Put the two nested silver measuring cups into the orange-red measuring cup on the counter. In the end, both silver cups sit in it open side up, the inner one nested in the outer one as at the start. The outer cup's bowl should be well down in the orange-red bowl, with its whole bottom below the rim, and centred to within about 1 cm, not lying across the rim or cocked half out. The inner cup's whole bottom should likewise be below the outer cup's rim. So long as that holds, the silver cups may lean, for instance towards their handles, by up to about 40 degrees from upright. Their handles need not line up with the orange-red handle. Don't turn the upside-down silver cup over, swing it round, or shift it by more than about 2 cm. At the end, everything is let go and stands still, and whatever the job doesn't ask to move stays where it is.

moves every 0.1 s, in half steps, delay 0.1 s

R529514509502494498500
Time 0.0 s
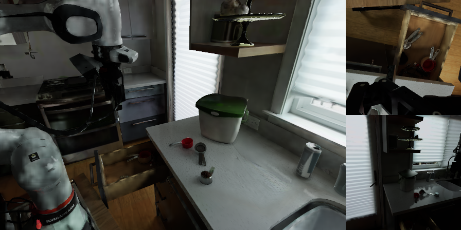C526 R440566398488598513438483576088e356520317

R559528516505490494500
R600546528509480491500
R627562533509472489500
R645572538511462487500
R652578543512456485500
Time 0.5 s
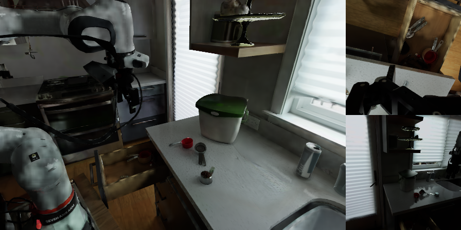C526 R455574402492598518429482568088e364515320

R656580546514452481500
R656578548514450479500
R652574547516450477500
R650570547516450477500
R646566551516452479500
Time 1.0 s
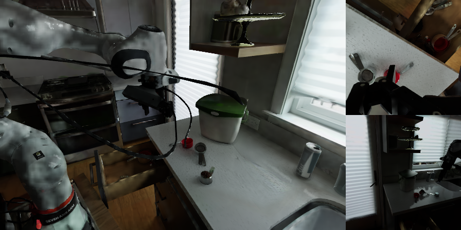C526 R482590410498596527411486543088e383507329

R639566554516454481500
R633564553516458483500
R629564553514460483500
R622564550512466483500
R618562548510468483500
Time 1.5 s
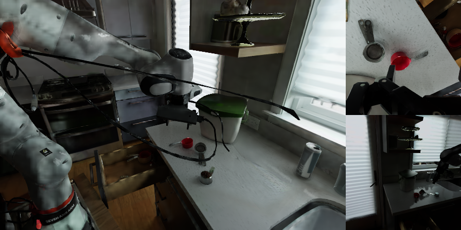C526 R503603418499593537402492517088e402504344

R608562547508472485500
R602562546507476487500
R592560543505480488500
R582560542503484488500
R568556539501488492500
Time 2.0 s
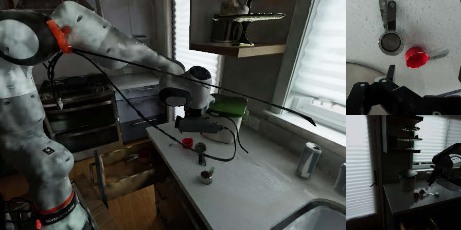C526 R517616425499591541400497504088e415507364

R559552536501492494500
R547546533501496494500
R535542532
R528526523
R525510515504498496500
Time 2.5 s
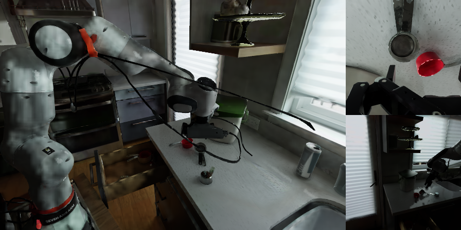C526 R522626430499592540400498502088e421511376

R521498508504498496500
R520490506506498497500
R515488508506498497500
R513490509506498497500
R509492507
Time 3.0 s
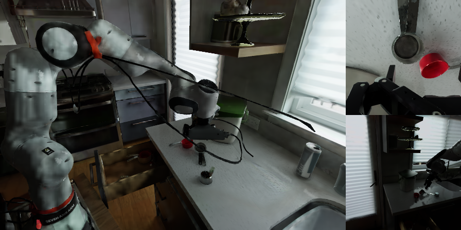C526 R524626430500591541400499501088e422512378

R506496505
hold
hold
hold
hold
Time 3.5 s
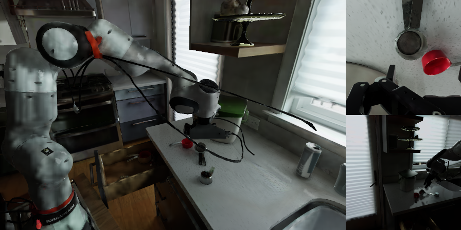C526 R525626431500591542400500501088e423513378

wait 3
R513514493500496500500
R527532487500492500500
R529554495498488502500
R523570506498486502500
R514574519498486502500
R507568527498488502500
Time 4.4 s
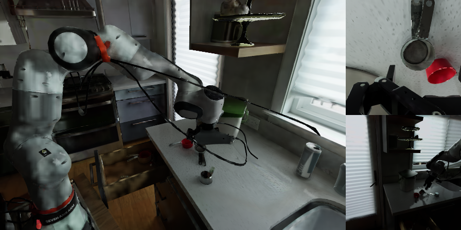C526 R529634430498591542400500495088e428517382

R504554524498492502500
R504532517
R505522513
R505516511
R503514508
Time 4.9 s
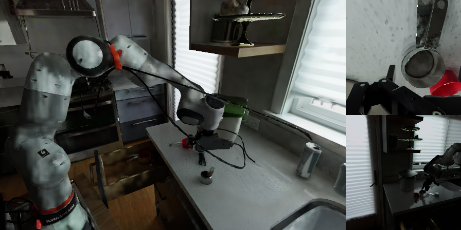C526 R529643434496591541400499491088e432522387

R503516508
R503516506
R503518506
R503518506
R506512505
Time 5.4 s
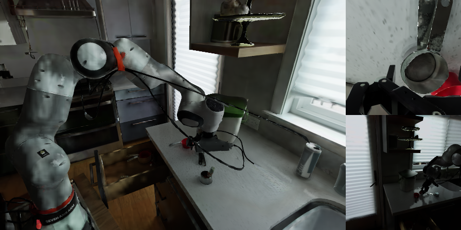C526 R528646436494591542400498491088e433523388

R506508503
R508502501
R508500499
R508498499
R506500499
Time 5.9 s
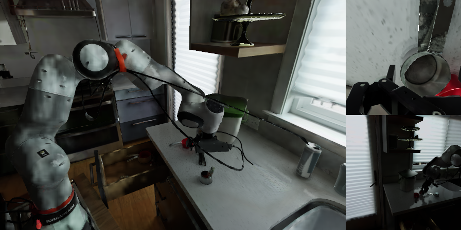C526 R528647436494591542400498491088e434524389

R504500498
hold
hold
hold
hold
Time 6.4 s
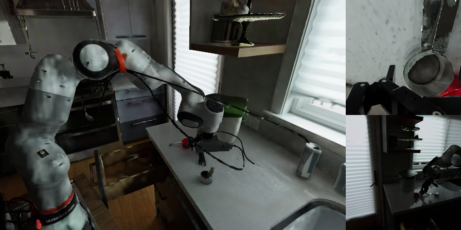C526 R529647436496591541400499491088e434524389

hold
R496500500500500500460
R496500500500500500460
R496500500500500500460
R496500498500500500460
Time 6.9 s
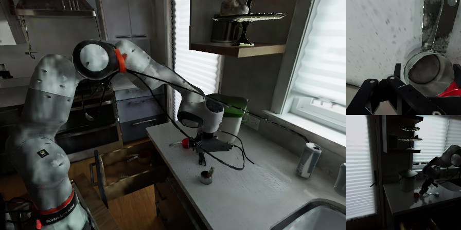C526 R529647436496591541400500491063e434524389

R498500498500500500460
R498500498500500500460
R498500498500500500460
R498500498500500500460
hold
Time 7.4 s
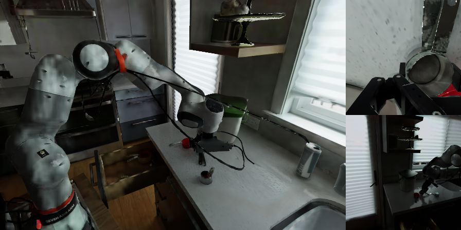C526 R529647436496591541400500491062e433524389

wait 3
R496480498500506500490
R494460495498510502490
R490442501496530504490
R487424507491550505490
R478422516489562507490
R470424523489566509490
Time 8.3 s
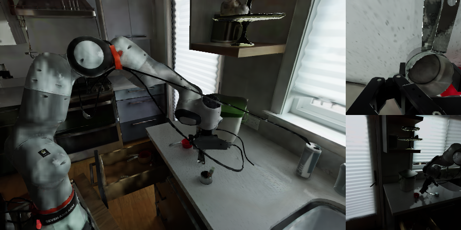C526 R530640436503592539401499510062e429520387

R465436527489568509490
R467446527487570509490
R469456529487572509490
R471462531487572509490
R473470533489572509490
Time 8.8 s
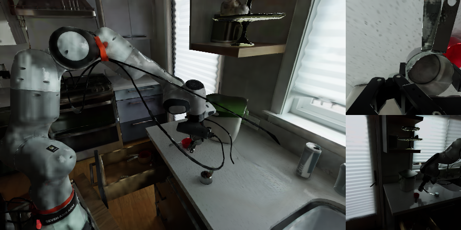C526 R524632442513595529414497551062e420515387

R474474536489572507490
R476478538487574507490
R476482540487574505490
R480490544485572505490
R479500546485570505490
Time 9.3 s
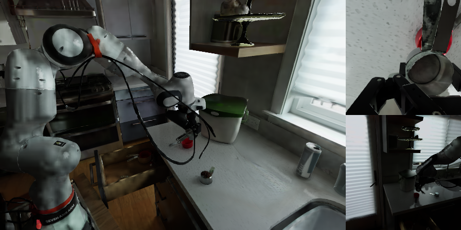C526 R517630450518597517444495582062e413515390

R486510543485556505490
R494514540486544503490
R505506527486528499490
R513496513488518499490
R516488506490512499490
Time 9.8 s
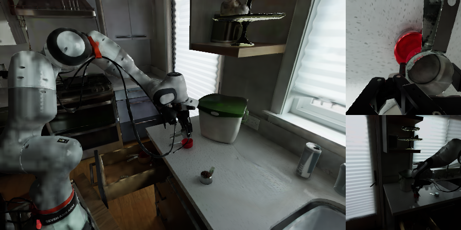C526 R513635456518598510465497593062e409518397

R516482504492508499490
R514480505492506499490
R511480507492506499490
R507484507494506499490
R503492506496504500490
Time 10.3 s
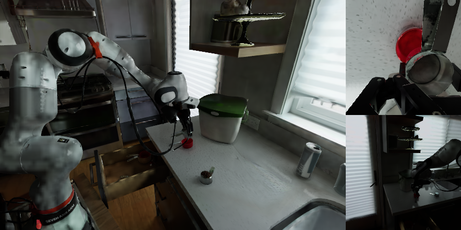C526 R515632456519598507467500594062e409519398

hold
R500504498
R500504496
hold
hold
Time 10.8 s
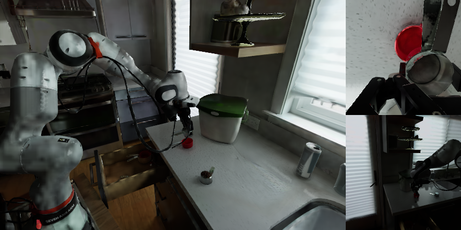C526 R515633457520598505468501595062e408520400

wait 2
R496506500502500502490
R492514499502500504490
R492522495498500504490
R495530491496500504490
R497536488494500503490
R499540486494500501490
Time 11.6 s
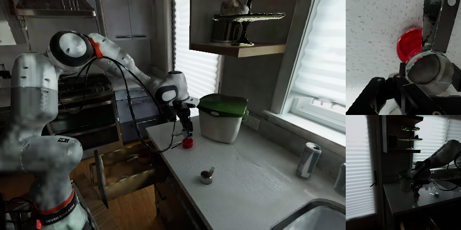C526 R514635455518598503468503595062e408521401

R495540487
R491536489
R489532491
R491528493
R492524495
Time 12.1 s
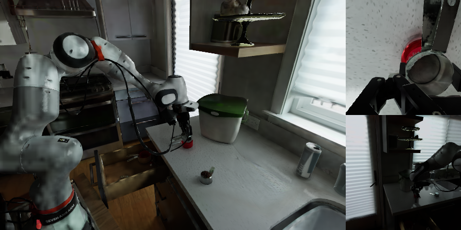C526 R513640453517599499468506595062e408522403

R498524498
R502526498
R504526500
R506522501
R506518503506500499490
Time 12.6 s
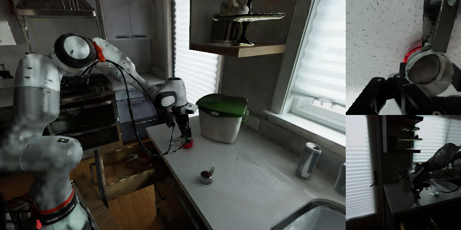C526 R512642452517599498468507594062e409523403

R504514504506500499490
R504510504506500499490
R503510506506500499490
R503510506506500499490
R504508504506500499490
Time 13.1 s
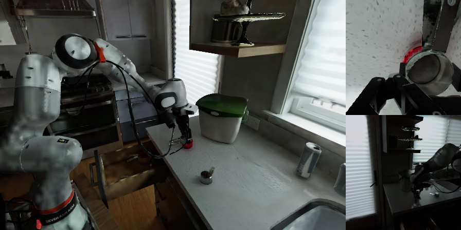C526 R512643452517599499468506595062e409523403

R502506502
R500504500
hold
hold
hold
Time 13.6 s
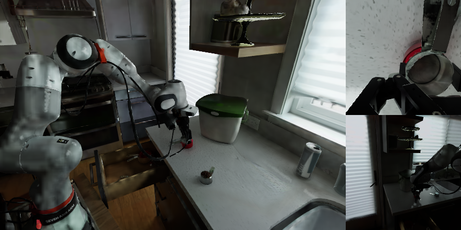C526 R513644453518598501469505595062e410523403

hold
R498498500500498500526
R498498500500500500526
R498498500500500500526
R498498500500500500519
